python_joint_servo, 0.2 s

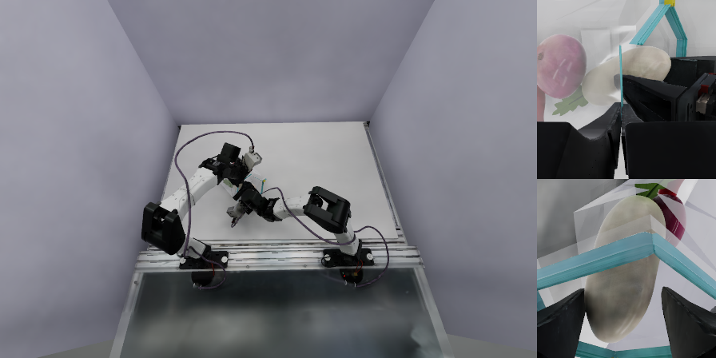R joints 64 117 65 17 21 -84, 308 122 68, 65 53 -54, 32 45 83, 66. L joints -26 86 68 -41 9 24, 313 141 142, 40 -37 -84, -77 -63 -9, 2. Camera -152 13 951, 50 1 -87, -1 -100 -2
right.servo_j([1.124, 2.049, 1.137, 0.303, 0.374, -1.468])
right.gripper.move(0.066)
left.servo_j([-0.456, 1.492, 1.188, -0.714, 0.151, 0.414])
left.gripper.move(0.002)

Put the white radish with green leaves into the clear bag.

right.servo_j([1.124, 2.006, 1.118, 0.277, 0.432, -1.446])
right.gripper.move(0.068)
left.servo_j([-0.453, 1.480, 1.180, -0.707, 0.137, 0.412])
left.gripper.move(0.000)
